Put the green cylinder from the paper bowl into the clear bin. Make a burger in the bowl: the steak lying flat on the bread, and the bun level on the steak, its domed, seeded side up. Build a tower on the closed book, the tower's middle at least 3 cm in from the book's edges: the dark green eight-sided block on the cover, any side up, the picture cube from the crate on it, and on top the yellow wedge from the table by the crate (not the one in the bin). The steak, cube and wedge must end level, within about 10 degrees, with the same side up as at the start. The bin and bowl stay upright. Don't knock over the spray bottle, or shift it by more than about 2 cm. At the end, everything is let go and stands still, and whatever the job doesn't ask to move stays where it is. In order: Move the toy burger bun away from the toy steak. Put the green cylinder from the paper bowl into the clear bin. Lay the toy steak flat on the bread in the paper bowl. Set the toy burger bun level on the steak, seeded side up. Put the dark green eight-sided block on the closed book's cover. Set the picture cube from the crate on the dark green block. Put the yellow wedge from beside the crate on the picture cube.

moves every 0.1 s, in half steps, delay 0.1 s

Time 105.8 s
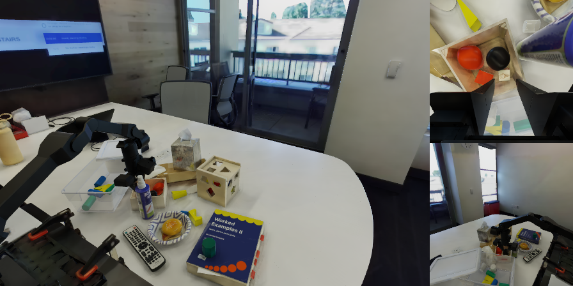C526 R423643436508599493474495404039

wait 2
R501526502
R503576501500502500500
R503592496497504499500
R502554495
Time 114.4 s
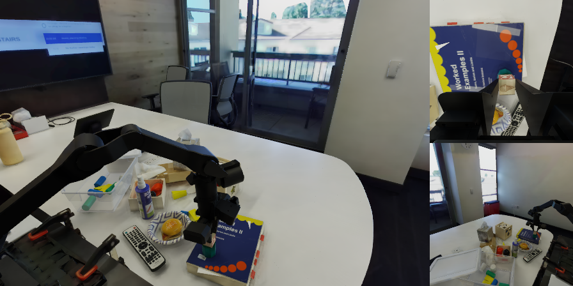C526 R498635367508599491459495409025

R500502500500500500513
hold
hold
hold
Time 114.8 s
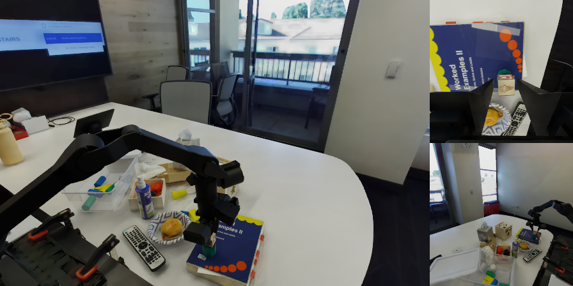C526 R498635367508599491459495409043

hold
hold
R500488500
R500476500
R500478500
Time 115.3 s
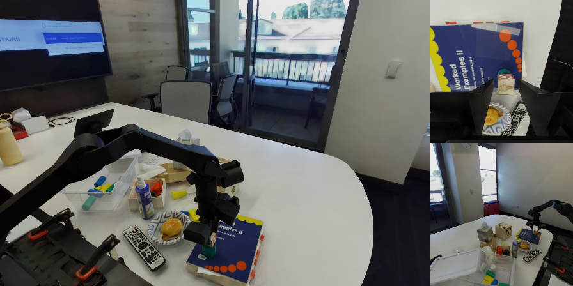C526 R498634367507599491459495409043

R500482500500500500493
R500482500498500501493
R500486500
R501494502
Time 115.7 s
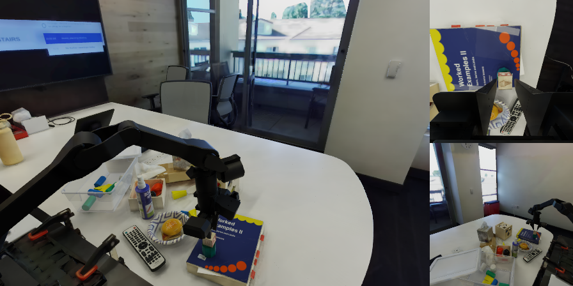C526 R498630367507599491459494409034

hold
hold
hold
hold
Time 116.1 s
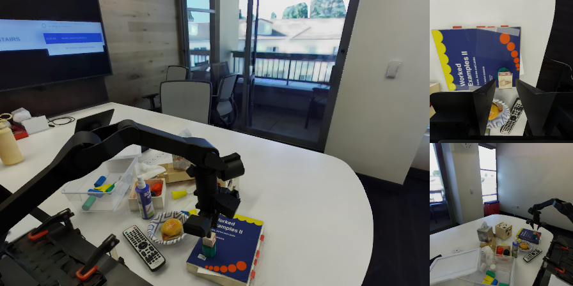C526 R498630367507599491459494409036

R495502521501494497500
R485500561501484493500
R482498576502482490500
R490498543502490495500
R498500510
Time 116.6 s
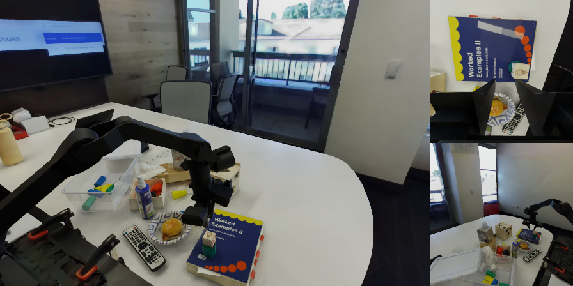C526 R495630378512599492467497406036

R503498496
hold
hold
hold
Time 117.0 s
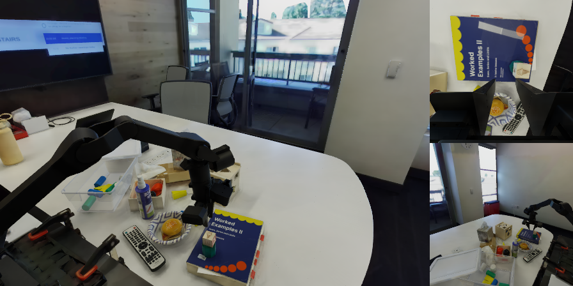C526 R495630378512599492467497406036

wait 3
R498506519501496497500
R492522573502482490500
R472542643502462481500
R443558700504446476500
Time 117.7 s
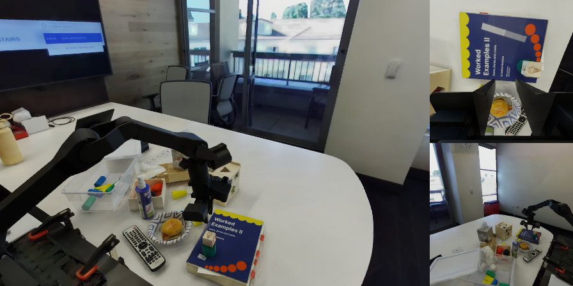C526 R495631382515599494470498404036

R410564725507440474500
R382564723509440473500
R368558699510446475500
R376548655510456479500
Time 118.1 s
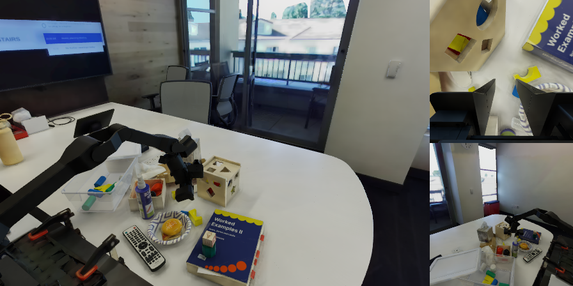C526 R479643425532594507510504401036

R416530593507472488500
R468512534502488495500
R499502503
R504500498
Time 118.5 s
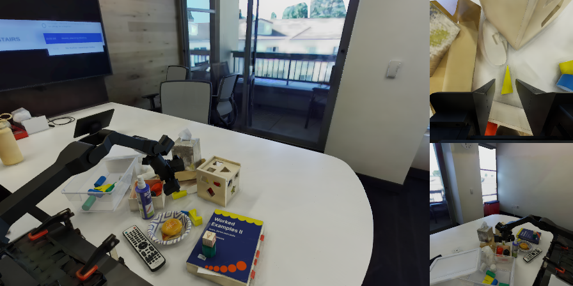C526 R461650447538590520533507406036

hold
hold
hold
hold
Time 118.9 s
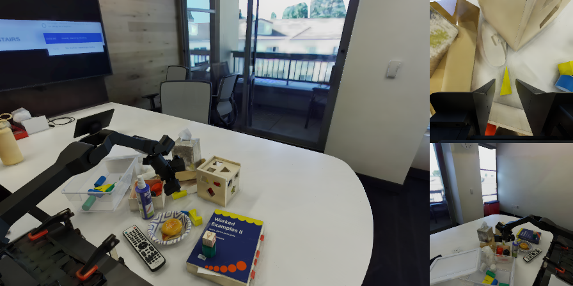C526 R461650446538590520532507406036

hold
R502516499
R500542500502502499500
R498550501503504501500
R500528500
R501506502
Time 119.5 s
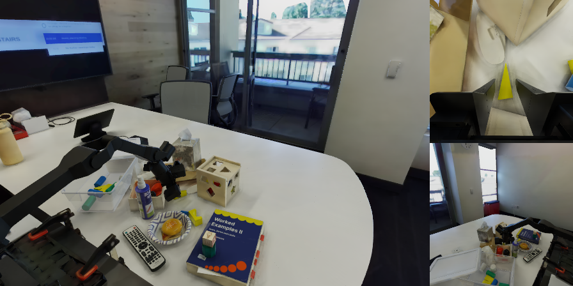C526 R461657446538590519531507405036

R501496502
hold
hold
hold
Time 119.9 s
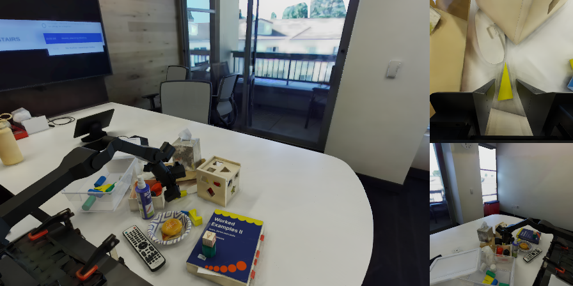C526 R461658446538590520531507405036

hold
R502500499500500500494
R499498503500500500494
R500500500500500500488
R500500500500500500488
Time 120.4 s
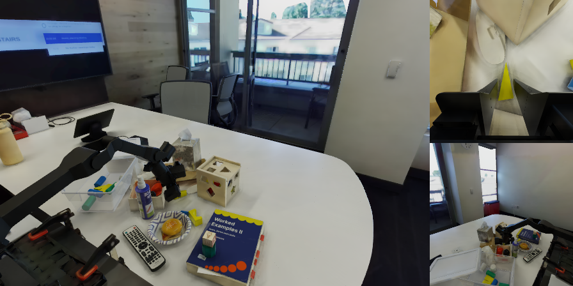C526 R461657446538590520531508405026

R501504497498500501488
R500502500500500500490
R500500500500500500494
R499502498498500501491
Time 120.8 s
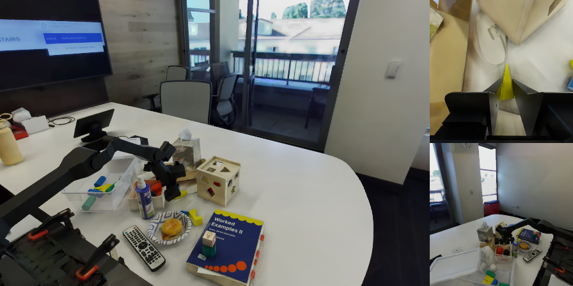C526 R461657447538590520531508405016

R502502499499500498494
R500502500500500500494
R500488500500500500504
R500476500
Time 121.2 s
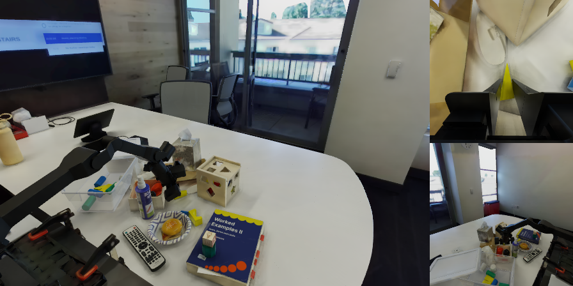C526 R461657446539590520531508405016

R497470499
R501464502
R501466502
R500468500
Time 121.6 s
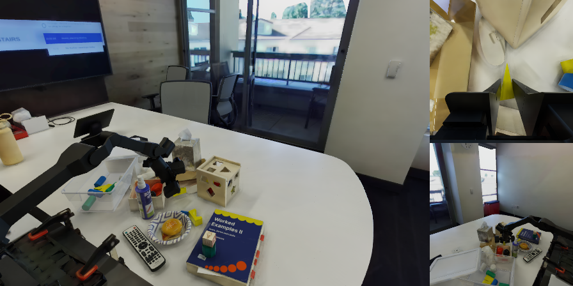C526 R461652446538590519531507405016

R501470502
R501484502
R501492502
R501496502
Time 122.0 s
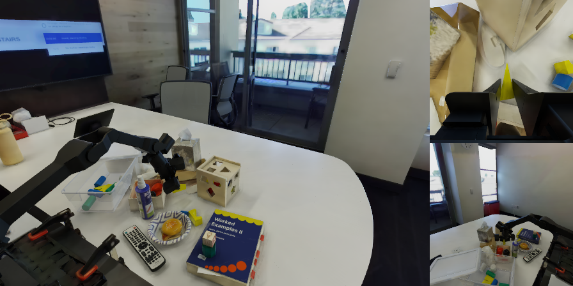C526 R461648446538590519531507405016

R501496502
R501496502
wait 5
R508496494
R529488477500502500500
R557478452498504501500
R579470425498506501500
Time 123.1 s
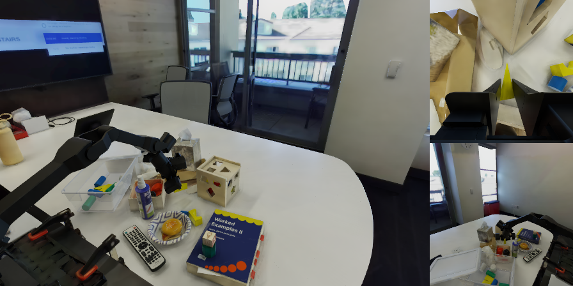C526 R464646443539590519530507405016

R594462400498508501500
R597458376499510503500
R593454358499510503500
R584456345498510501500
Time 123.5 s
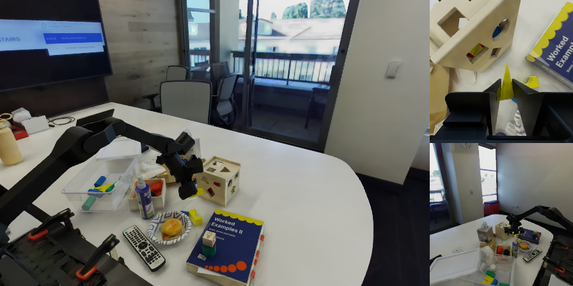C526 R483638423539591516524507403016

R570458338500510500500
R551462337500510500500
R533464345500510500500
R519472361500508500500
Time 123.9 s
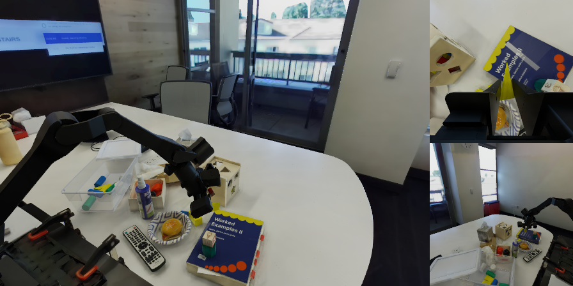C526 R497628391540591513517507402016

R506478386500506500500
R499486416
R496492451500502500500
R497498481
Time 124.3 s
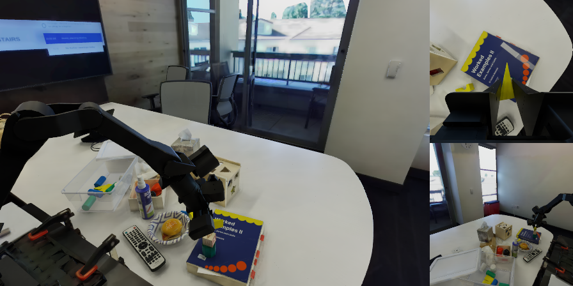C526 R498624370541590512513507401016

R497500495
hold
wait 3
R498506501
R500510500
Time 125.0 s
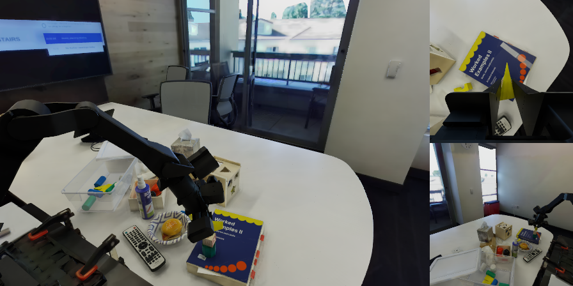C526 R498623369541590512513507401016

R500510500
R500510500
R500512500
R500512500
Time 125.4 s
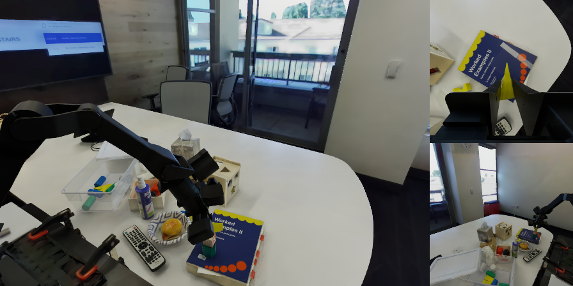C526 R498625369542590512513507401016

R500510500
R500510500
R500510500
R497512499
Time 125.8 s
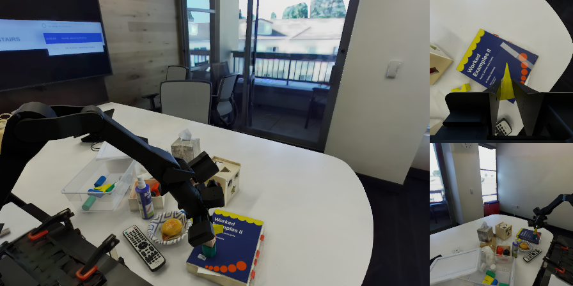C526 R498627369542590512513507401016

R499510498
R500508500
R500506500
hold
